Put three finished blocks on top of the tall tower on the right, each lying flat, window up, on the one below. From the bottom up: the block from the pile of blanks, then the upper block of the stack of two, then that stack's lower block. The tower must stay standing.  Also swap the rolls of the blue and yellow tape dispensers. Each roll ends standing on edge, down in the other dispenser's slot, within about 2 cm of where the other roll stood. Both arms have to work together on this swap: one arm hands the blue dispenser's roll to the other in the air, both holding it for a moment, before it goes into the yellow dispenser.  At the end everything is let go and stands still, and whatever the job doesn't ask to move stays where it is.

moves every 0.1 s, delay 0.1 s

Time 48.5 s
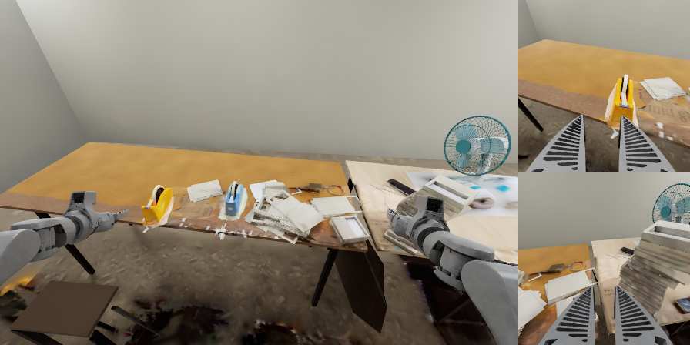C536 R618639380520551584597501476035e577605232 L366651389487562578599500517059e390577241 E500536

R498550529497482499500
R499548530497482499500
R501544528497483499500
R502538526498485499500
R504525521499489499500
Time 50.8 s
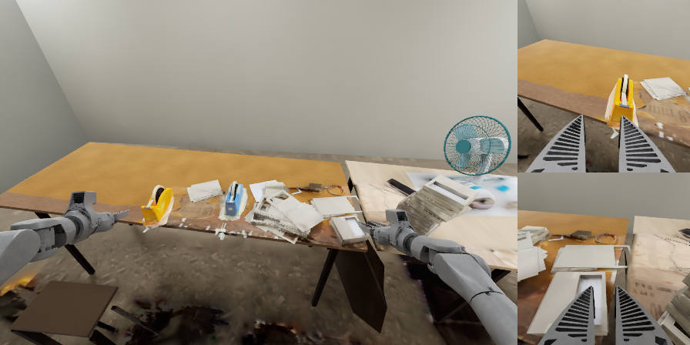C536 R614677403489557581599500514036e590599259 L366651389487562578599500517059e390577241 E500536

R498511508
R499509506
R499504504501499501464
R499500503501499501464
R499497502501500500483
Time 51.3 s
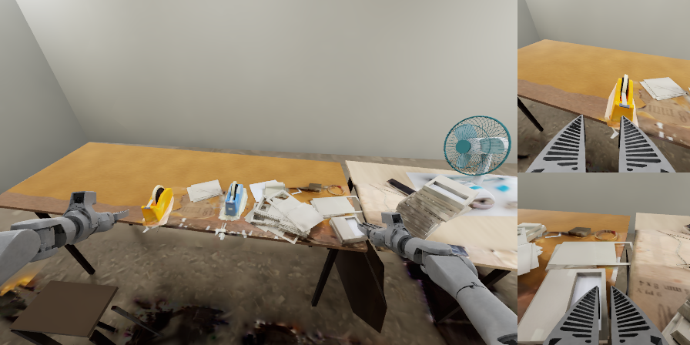C536 R614682405488557581599501514013e587598265 L366651389487562578599500517059e390577241 E500536

R499498502501500500493
R500498501501500500493
R500499500500500500493
R499498501
hold
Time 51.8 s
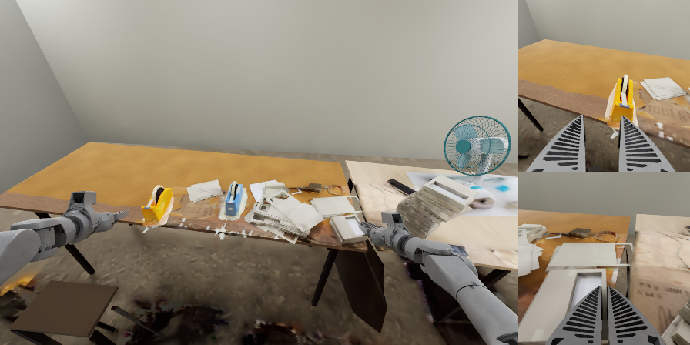C536 R613681406488556582599501514008e588598265 L366651389487562578599500517059e390577241 E500536

hold
hold
R500490500
R500480500
R503465500501503500493
R504456498501506500493
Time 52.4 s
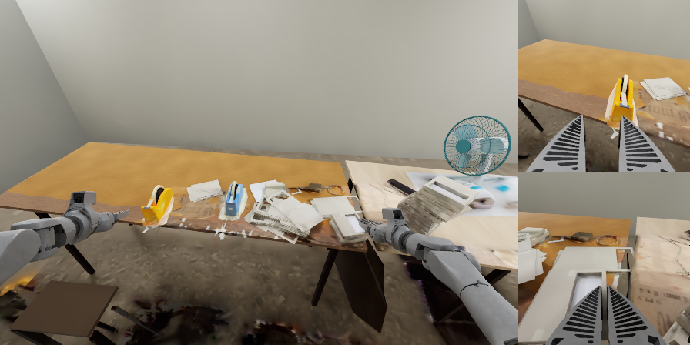C536 R614673406489556582599501513008e588599262 L366651389487562578599500517059e390577241 E500536

R503449496502510499493
R503447495503513499493
R500447495503514500493
R500447495502515501493
R500445496503515501493
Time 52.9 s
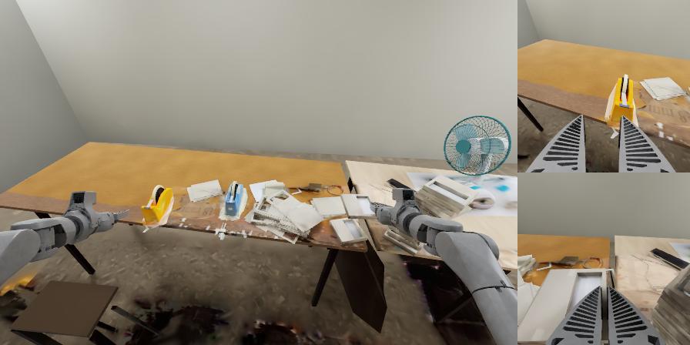C536 R617645405510552585599499489008e585602254 L366651389487562578599500517059e390577241 E500536

R499444497504515500493
R500442499504515500493
R501440500504515501493
R508441497504516501493
R513443495503517501493
